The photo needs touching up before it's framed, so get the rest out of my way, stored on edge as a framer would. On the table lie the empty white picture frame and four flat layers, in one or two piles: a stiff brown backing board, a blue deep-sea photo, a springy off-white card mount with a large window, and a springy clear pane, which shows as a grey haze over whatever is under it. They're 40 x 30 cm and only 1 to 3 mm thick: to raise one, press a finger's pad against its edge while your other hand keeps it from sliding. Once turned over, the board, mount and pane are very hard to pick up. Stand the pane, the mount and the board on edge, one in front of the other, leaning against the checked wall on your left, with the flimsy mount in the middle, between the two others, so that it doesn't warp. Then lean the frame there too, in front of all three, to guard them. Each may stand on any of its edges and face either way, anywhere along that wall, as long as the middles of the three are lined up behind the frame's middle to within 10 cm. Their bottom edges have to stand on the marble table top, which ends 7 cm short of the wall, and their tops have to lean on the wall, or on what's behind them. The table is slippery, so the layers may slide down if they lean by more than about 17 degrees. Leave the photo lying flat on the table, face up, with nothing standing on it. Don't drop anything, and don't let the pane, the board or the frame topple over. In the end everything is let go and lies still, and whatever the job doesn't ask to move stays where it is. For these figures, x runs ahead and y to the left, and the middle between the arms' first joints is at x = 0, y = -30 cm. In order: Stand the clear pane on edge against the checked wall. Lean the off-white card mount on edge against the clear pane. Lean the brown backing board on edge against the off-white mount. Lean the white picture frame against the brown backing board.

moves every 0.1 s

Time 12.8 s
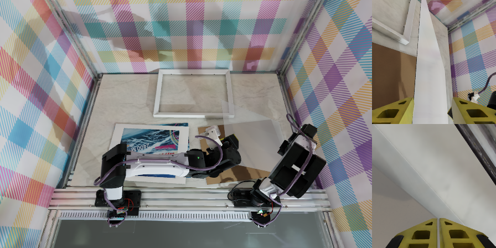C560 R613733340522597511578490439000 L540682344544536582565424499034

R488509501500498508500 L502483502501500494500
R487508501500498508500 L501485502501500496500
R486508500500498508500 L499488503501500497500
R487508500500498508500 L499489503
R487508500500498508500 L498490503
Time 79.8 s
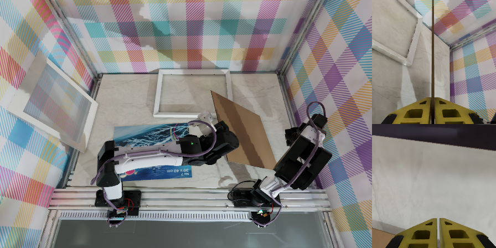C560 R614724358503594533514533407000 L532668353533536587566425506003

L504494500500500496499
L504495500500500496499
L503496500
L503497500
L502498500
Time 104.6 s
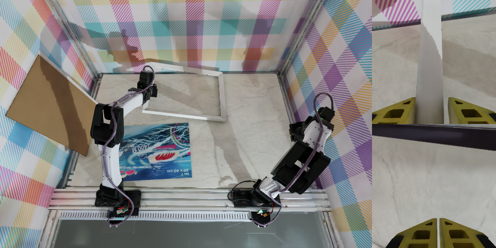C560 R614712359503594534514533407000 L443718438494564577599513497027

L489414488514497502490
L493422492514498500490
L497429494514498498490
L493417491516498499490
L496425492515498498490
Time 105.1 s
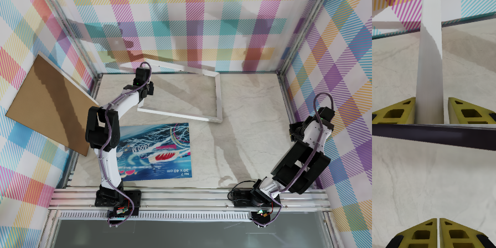C560 R614712359503594534514533407000 L439709435489563577598520497027

L497429494515498497490
L493413489517497499490
L495420491516498498490
L497425493516498498490
L493410489518498499490
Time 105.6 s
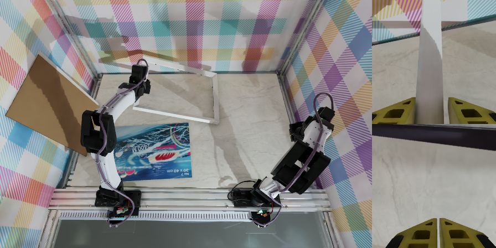C560 R614712359503594534514533407000 L436701431486563577597525497027

L495417491518497499490
L496421493517498498490
L499426498518498495490
L494412491519497498490
L495415490518497498490
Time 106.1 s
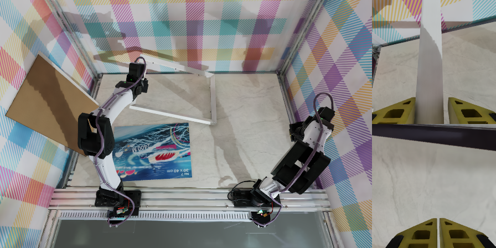C560 R614712359503594534514533407000 L433695429483562576595530497027

L497417491519498497490
L500424495519498495490
L494412488519497498490
L494417489518497498490
L495420490519497498490
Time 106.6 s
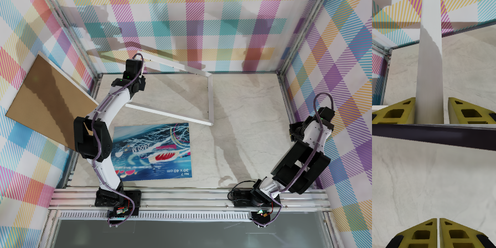C560 R614712359503594534514533407000 L431687427480560577594534498027

L498426492519498496490
L492415484519497500490
L493419485518498499490
L494421486518497498490
L497427490519497496490
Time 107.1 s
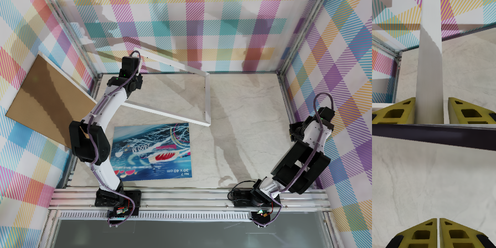C560 R614712359503594534514533407000 L429681424478559578593538498027

L492415482519497499490
L493420482518497499490
L494422483518498498490
L496429487519497496490
L490419478519497500490
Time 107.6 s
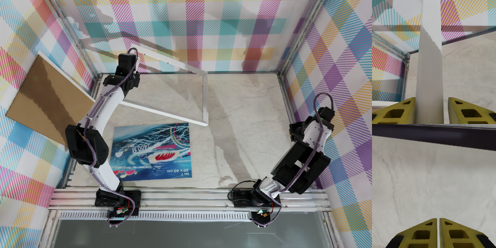C560 R614712359503594534514533407000 L427674422476557579591541498027

L491424479518497500490
L492426480518497499490
L487413473519496502490
L489420477518497500490
L491427479518497499490
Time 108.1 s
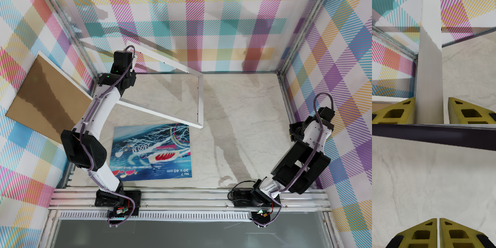C560 R614712359503594534514533407000 L424666418472554579588548499027

L486420470518496502490
L489428473517496501490
L491432475516497500490
L487422468517497503490
L489428471517497502490
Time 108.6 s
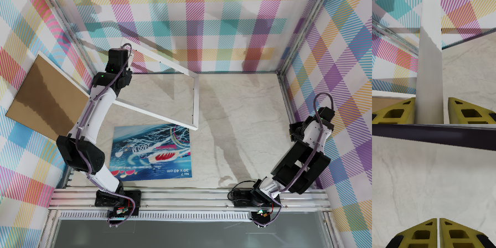C560 R614712359503594534514533407000 L421659414468552579584554498027

L490433473517497500490
L486425466517496503490
L488430470517496502490
L490435473517496500490
L486427464517496503490
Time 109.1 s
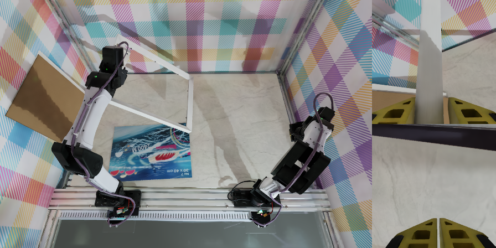C560 R614712359503594534514533407000 L418652409464549579580560499027

L488433468517496502490
L482424460516496506490
L485431464517496503490
L481425459516496506490
L484434464516496504490
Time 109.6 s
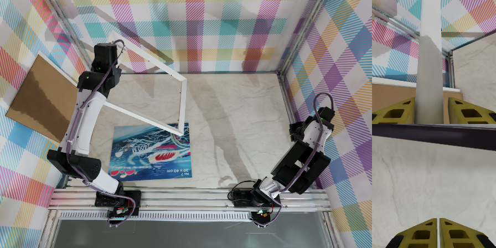C560 R614712359503594534514533407000 L414643404460546580575566499027

L480431461516495507490
L483440466516496505490
L479435461515496507490
L483440465516496505490
L480436462516496507490
